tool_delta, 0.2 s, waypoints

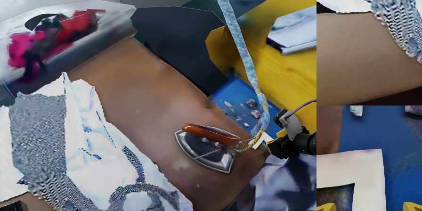R 362 780 416, -42 74 52, 77 0 63, 42. L -282 499 101, -16 88 44, 93 -1 36, 93. Camera 805, 0 82 57, 100 0 0

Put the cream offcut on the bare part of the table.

R497501509499499502499
